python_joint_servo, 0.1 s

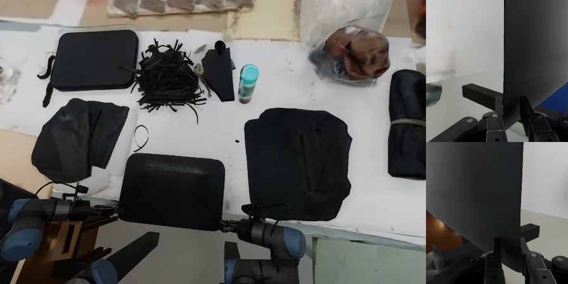R joints -84 -101 -149 -13 140 8, 320 -198 59, -1 77 -64, 1 -64 -77, 20. L joints -47 -88 -143 -78 56 53, 321 218 58, 2 -76 -65, 2 -65 76, 21. Camera 467 -195 870, 22 7 -97, 11 -99 -4
right.servo_j([-1.459, -1.758, -2.605, -0.234, 2.442, 0.132])
right.gripper.move(0.020)
left.servo_j([-0.816, -1.528, -2.491, -1.360, 0.969, 0.931])
left.gripper.move(0.021)

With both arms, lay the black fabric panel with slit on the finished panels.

right.servo_j([-1.457, -1.722, -2.597, -0.276, 2.444, 0.133])
right.gripper.move(0.000)
left.servo_j([-0.818, -1.500, -2.479, -1.400, 0.967, 0.929])
left.gripper.move(0.000)
